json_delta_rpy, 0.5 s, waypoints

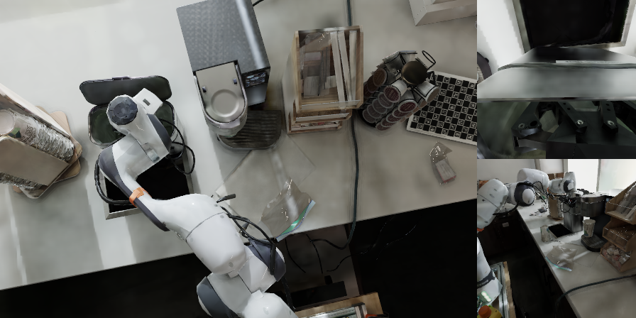R 750 317 122, 11 4 -99, 13 99 6, 60. Camera 375 96 1572, 15 -3 -99, -21 -98 0

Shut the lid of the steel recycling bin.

{"arm": {"position": {"x": -13.7, "y": -23.0, "z": 145.3}, "rotation": {"roll": 1.5, "pitch": -16.0, "yaw": 1.2}, "grip": 0.22}}
